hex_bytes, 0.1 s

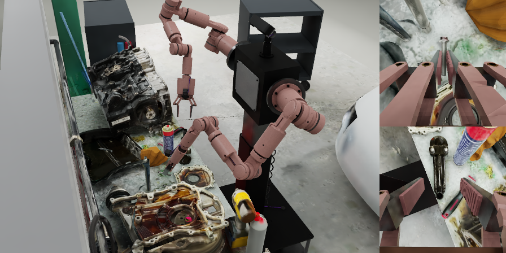R -28 1102 1711, -6 91 -42, -100 -5 3, 56. L -109 1210 1402, -45 88 14, 29 -1 96, 7. Camera 1263, 0 56 83, 100 0 0

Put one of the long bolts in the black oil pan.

8008008008008008004DF94386278581687273FFFF
